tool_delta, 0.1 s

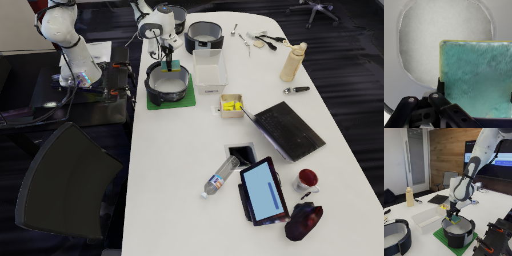R -132 944 1060, -2 100 0, -5 0 100, 70. Camera 1120, 0 83 55, 100 0 0

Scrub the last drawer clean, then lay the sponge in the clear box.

R500499495501498500460
